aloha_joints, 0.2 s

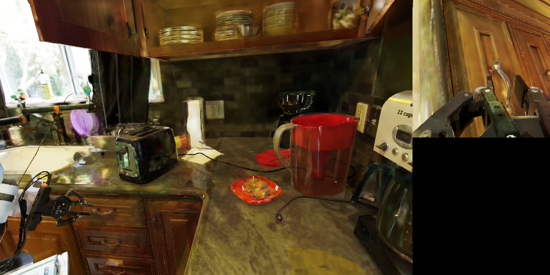R joints -24 -66 125 -135 -14 153 19, 173 448 129, 87 -5 -49, -48 -27 -83, 27. Camera 214 -393 606, 51 81 -29, 83 -55 -6
[-0.423, -1.157, 2.178, -2.355, -0.240, 2.666, 0.323, 0.32]

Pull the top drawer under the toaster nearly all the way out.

[-0.446, -1.218, 2.217, -2.259, -0.227, 2.605, 0.352, 0.32]
